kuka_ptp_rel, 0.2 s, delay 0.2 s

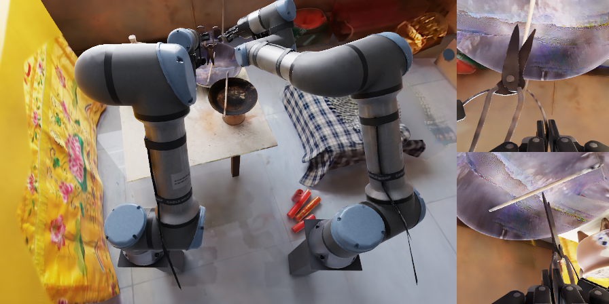R joints -65 -135 -74 -17 125 160, 781 74 190, 28 76 -59, -88 45 15, 8. L joints -88 -118 -105 7 86 -190, 768 177 195, 81 -4 -59, -8 98 -17, 8. Camera -182 25 918, 50 1 -87, 2 -100 -1

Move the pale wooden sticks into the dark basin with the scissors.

R: PTP_REL {A1 -0.02, A2 0.15, A3 -0.12, A4 -0.04, A5 0.02, A6 -0.02}
R: GRIP(0.0)
L: PTP_REL {A1 -0.01, A2 0.14, A3 -0.14, A4 -0.01, A5 0.02, A6 -0.01}
L: GRIP(0.0)
